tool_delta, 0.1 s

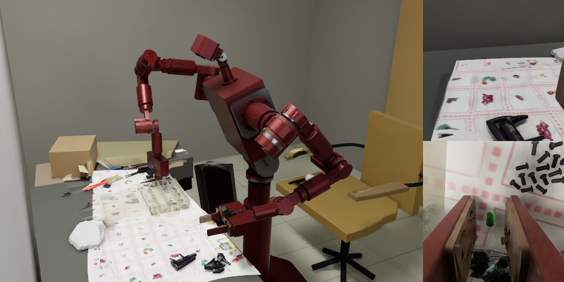R -245 850 1751, -1 100 1, -53 -1 85, 14. L -14 721 1177, -95 7 -31, -31 1 95, 74. Base. Camera 869, 0 34 94, 100 0 0

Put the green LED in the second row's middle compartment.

R499499505500500500499 L500500500500500500500 B500500500
